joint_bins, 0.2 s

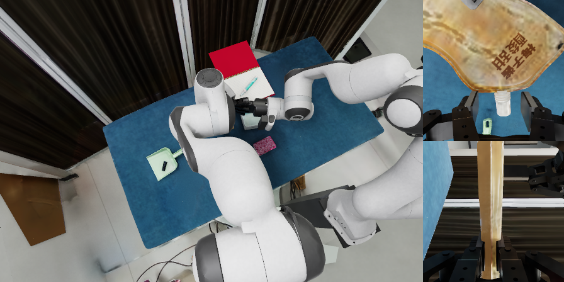R joints -21 30 33 -133 120 115 54, 548 48 174, 46 89 -1, 1 0 100, 10. L joints 13 0 -24 -132 1 133 18, 501 147 202, 0 1 -100, -97 -26 0, 42. Camera 169 281 1135, 27 -11 -96, -40 -92 0

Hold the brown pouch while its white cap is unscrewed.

128 128 128 128 128 128 128 0 129 115 136 116 87 140 169 126
